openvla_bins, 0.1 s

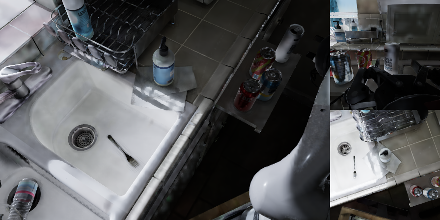R 521 -231 987, -85 -48 22, 53 -73 43, 87. Camera 754, 0 -50 -87

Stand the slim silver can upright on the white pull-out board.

done
